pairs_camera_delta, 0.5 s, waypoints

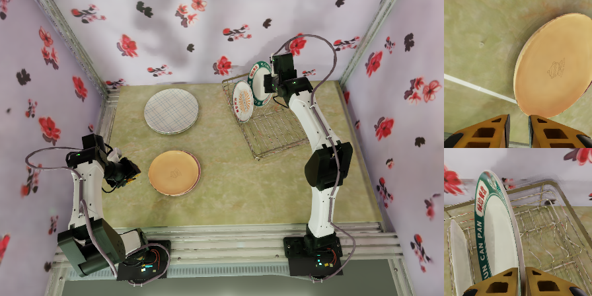R 195 -255 966, -2 -35 93, 100 -6 0, 4. L -310 99 904, 31 24 92, 75 -66 -8, 15. Camera 982, -2 -47 -88

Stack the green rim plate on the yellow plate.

R: position x=+40 y=-4 z=-95 rotation rx=+3.7 ry=-10.8 rz=+11.1 grip=-4 | L: position x=+34 y=-40 z=-25 rotation rx=+7.6 ry=+2.3 rz=-1.8 grip=-1
